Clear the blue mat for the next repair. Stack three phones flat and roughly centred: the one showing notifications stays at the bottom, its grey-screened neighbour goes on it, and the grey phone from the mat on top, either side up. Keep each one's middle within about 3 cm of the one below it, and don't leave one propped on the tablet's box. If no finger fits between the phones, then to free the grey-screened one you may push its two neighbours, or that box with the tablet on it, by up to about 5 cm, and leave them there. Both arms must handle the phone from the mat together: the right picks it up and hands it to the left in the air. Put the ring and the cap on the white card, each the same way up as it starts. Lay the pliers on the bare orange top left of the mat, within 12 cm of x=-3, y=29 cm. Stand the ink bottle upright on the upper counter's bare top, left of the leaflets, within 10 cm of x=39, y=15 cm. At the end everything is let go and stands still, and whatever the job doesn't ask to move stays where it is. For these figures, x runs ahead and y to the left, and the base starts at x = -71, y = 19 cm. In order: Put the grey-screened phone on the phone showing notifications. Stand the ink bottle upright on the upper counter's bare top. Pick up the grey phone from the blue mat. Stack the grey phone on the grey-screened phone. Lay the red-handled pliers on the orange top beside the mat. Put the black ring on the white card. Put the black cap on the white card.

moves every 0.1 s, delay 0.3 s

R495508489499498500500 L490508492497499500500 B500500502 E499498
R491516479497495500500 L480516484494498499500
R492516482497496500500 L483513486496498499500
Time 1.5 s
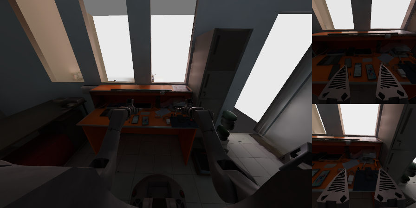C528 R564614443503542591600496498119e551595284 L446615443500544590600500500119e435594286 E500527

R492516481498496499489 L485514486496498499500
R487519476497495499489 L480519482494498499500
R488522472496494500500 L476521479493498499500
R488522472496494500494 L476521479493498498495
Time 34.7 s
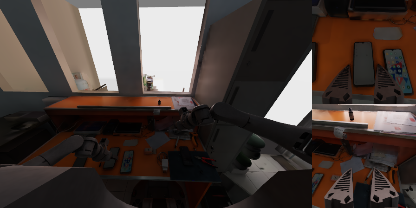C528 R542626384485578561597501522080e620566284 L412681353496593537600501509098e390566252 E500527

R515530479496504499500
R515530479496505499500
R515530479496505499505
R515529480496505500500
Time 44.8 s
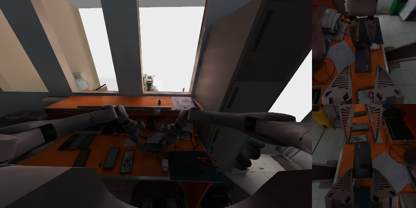C528 R510659366453588499498500600075e603563305 L482652366547588501501501400098e399547297 E500527

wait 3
L503506500
L505512500
L506515499
L505513499
L503511499
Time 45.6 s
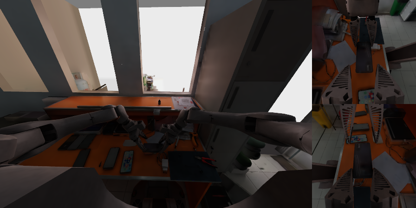C528 R510659366453588499498500600075e603563305 L483653366548588502502501400098e400548298 E500527

L502510499
L502509499e504499505
L502509499e504498505
L502504503
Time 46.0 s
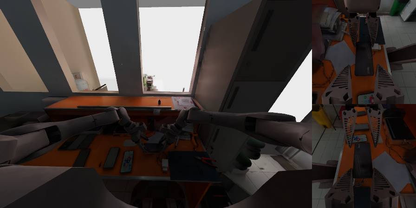C528 R510659366453588499498500600075e603563305 L485657366548588502502501400098e401549299 E500527

L502505501
L502504499499500500460
L501503499499500500460
L500502499500501500460
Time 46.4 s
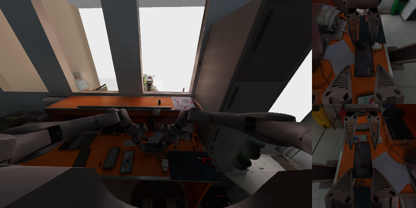C528 R510659366453588499498500600075e603563305 L486659367547588502502501400098e402549300 E500527

L500501500500500501460
L500501499500500501460
L499501500500500501460
hold
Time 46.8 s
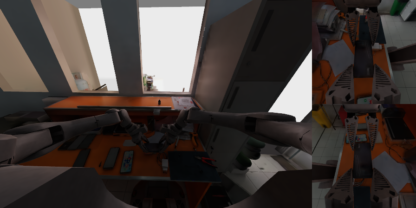C528 R510659366453588500499500600075e603563305 L486660366548588501501501400076e403550300 E500527

hold
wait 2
R499499499500500500526
R499499499500500500526
R499499500500500500523
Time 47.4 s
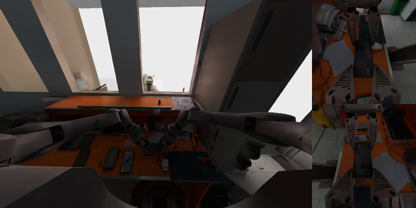C528 R510659366453588500499500600075e603563305 L486660366547588501502501400076e403550300 E500527

hold
hold
hold
hold
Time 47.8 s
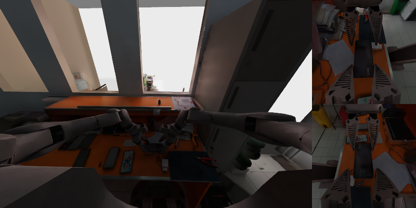C528 R509659366453588499498500600099e604563305 L486660366547588501502501400076e402549300 E500527

R513492500 L486500499
R525483500 L471500499
R520485501 L475500499
R522490500500502500500 L476500498500497499490
R529492497500503500500 L471500496500495499490
R534492497500503499500 L466501496500494500490
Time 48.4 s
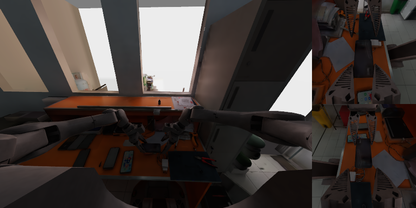C528 R516655366454589500499500600099e608561303 L478660366546589502501501400076e400548298 E500527

R535497495500504499493 L474501494500491499490
R535502495500505499493 L481501493500488499490
R536506494500505498500 L482503490499488500490
R536507494500505498496 L484503490499488500490
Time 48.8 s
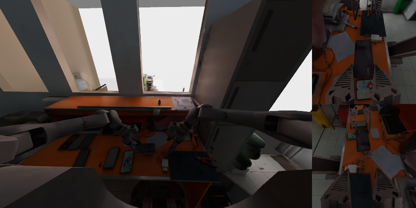C528 R528653365454589501504501600096e615558298 L467660366547588506510502401076e395546292 E500527

R536507493500505498500 L485503491499488500490
R536507492500505498500 L486504490499488500490
R535507492499505498495 L487503491500487500490
R536508492499505498495e511500479 L487503490499488500490
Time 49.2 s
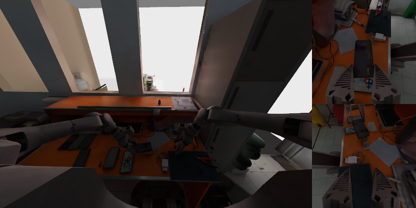C528 R543655363457590504511500599088e622556291 L461661363545588514527501404076e390543285 E500527

R536508491500505498500e511500478 L486504489499488500490
R537512488499505498496 L486503491500488500490
R537509491499505498495 L486504490499488500490
R537507494500505498500 L486503490499488500490
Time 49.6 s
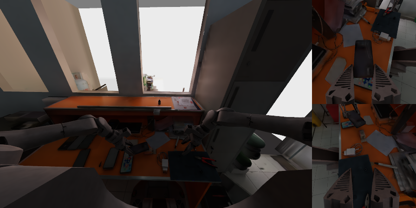C528 R557658361460591507519501598083e627554284 L456662361542588522544501410076e387541279 E500527

R537507494500505498495 L487503491500488500490
R538508493500505498495 L486503490500488500490e496497484
R538508493500505498500 L486503490499488500490e496498485
R537513493499505498500 L488512480497488500490
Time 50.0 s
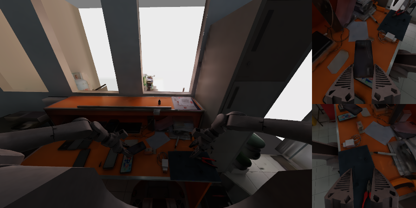C528 R572661358463593509525501597075e631552277 L451663358538588529559501419076e385538273 E500527

R535516494499504498500 L488508485498488500490
R534517494500503499500 L487503491500488500490
R532520495 L487502492500488500490
R532524496 L486502491500487500490
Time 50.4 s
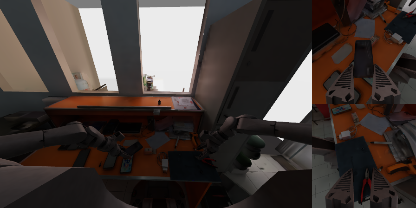C528 R586665356466593511532501595073e633551272 L445664355532588535572501431076e383536269 E500527

R527523497 L488501493500489500490
R513514496 L486503490499487500490
R503506496 L484508483498483499490
R500502497 L483517472496482499490
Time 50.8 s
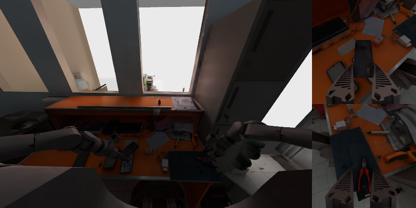C528 R598673356466593512534500594073e633552271 L440664354525588541583502445076e383533265 E500527

R501502497 L483520467496482500490
R501502497 L483515474497482500490
R501502497 L484514474497483499490
R501501498 L483510480498483499490
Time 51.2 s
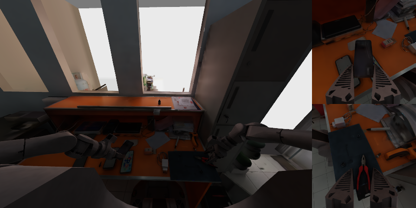C528 R599674356466593512533500594073e632553271 L432664352514587547595502468076e383532260 E500527

L483512478497482500490e497522475
Re499505498 L481511484498482500490e498534468
Re499505498 L483512487499482498490
R500505494 L490508492500489498490
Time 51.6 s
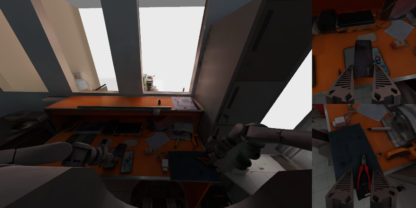C528 R599674356466593512533500594073e632553271 L423667346501588548600503492076e383535254 E500527

R500500500 L492507502500495499490e503521486
R500497505 L491509506e504524488
R500497504 L491508509
L494506507
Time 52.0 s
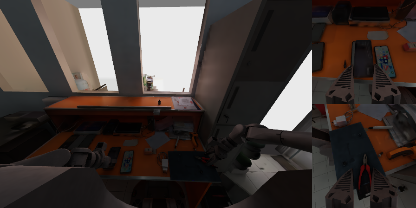C528 R599675354466594511533501595073e632554270 L418671343495588546600501508076e383544247 E500527

L494504506
L495503505501499500490e503511495
L496503505e503512494
L498503504
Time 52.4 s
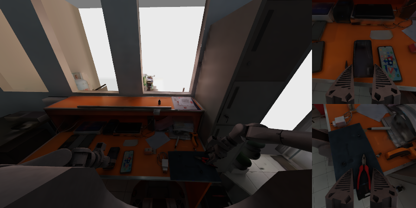C528 R599674355467594511533500594073e632554270 L415674345495588546600501509076e384550245 E500527

L496503504
L496503503
L497502502
hold
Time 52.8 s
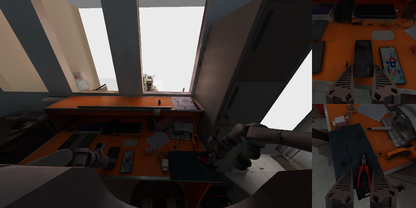C528 R599674355467594511533500594073e632554270 L414676346495588547599501510076e384553244 E500527

hold
hold
hold
L501501501
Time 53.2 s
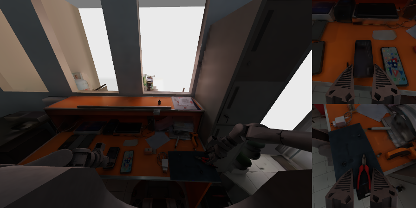C528 R599674355467594511533500594073e632554270 L413676347494588547599501510076e384553245 E500527

L500504501
L500504501
L500503501
L500503501
L500503501
L500500500
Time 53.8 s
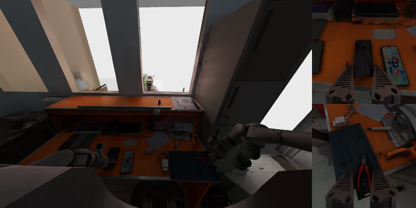C528 R599674355466594511533500594073e632554270 L413678346495588547600501510076e385554245 E500527

L500500500
hold
hold
L500500500500500500524
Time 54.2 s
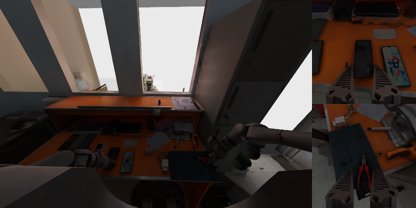C528 R599674355467594511533500594073e632554270 L413679347494588547600501510076e385554245 E500527

L500500500500500500524
L500500500500500500522
hold
hold
hold
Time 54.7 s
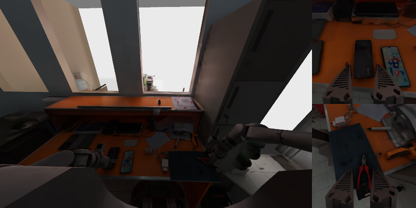C528 R599674355467594511533500594073e632554270 L413678347494588547600501510098e385554245 E500527

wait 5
R502505501500502499500 L503485500
R505510502500503499500 L506470500
R503508502 L505479498
R502506500 L515487496499504500500
R500505500 L524482500500505500500e501504497
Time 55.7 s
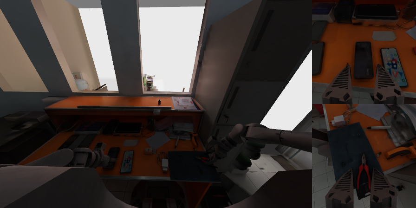C528 R600676356468594512534500594073e632555270 L414672349494588548599501511099e384553245 E500527

R500506500 L526479503501505500500e502506497
R500506499 L532488504501506499491
R500506499 L535495506501507499491
R500506499 L536496508502508500500
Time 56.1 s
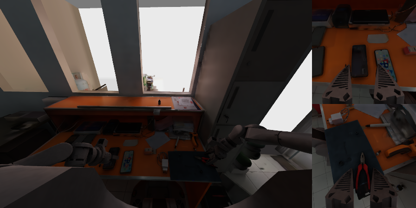C528 R601677356468594512535500594073e631556271 L421666348497588548600501505099e384552245 E500527

R500506499 L535495511503508500495
R500506499 L536496510502507500495
R501506499 L535495510502507500500
R501504499500500499460 L536494512503508499494
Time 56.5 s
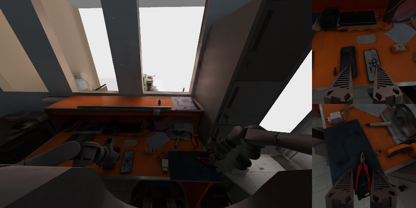C528 R601679356468594512535500594073e631557271 L436666349503588548600500494087e385556249 E500527

R501502499500500499460 L536496511503508499494e511521510
R500501499500500500460 L537496510502508499500e512523511
R500501500500500500460 L540497508501508499494
R500501500500500500460 L538496510502507500494
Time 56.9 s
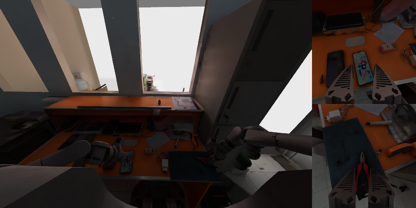C528 R601680356468594512535500594042e630557272 L450666351508587549599500483079e389563254 E500527

R500501499500500500460 L535496511503507500500
R501501499 L535497510502507499494
R501501500 L536498509502508499494
R500500500 L537497510502508500500
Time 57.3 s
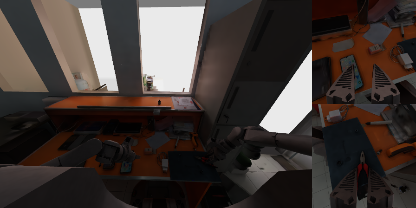C528 R601681356468594512535500594042e630557272 L466666353515586549596500472073e394570259 E500527

R500500499 L537497509502507499495
L536496510502507499495
L536498508502508499500
L537497509502508500494
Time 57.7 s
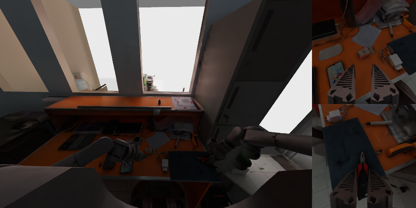C528 R601681356468594512535500594042e630557272 L481667356521585548592499462064e399576266 E500527

Re499505498 L537497509502507500494
Re499505498 L537496510502507499500
R499504495 L537497508501508499494
L536498508502508499494
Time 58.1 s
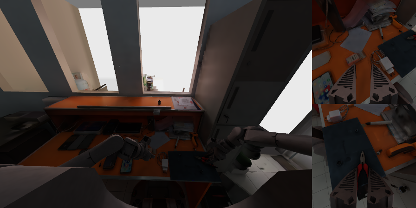C528 R601680357468594513535499594042e630558272 L496667358526585546587500451056e406579274 E500527

L537497509502507499500
L537497509502507499494
L538497509502508500494
L537497509501508500500e520495526
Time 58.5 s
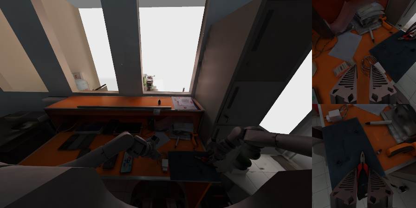C528 R601681356468594512535500594042e630558271 L510668359532584544581499442050e414581282 E500527

L537497509501507499495e520493526
L536495512502507499494
L537496511503507499500
L538499510502506499500
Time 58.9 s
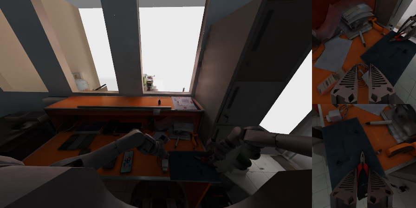C528 R601681356468594512535500594042e630558271 L525669361537584540574499433041e422581291 E500527

L537503508501505499500
L533504508502504499500
L523502506501503499500
L518503505
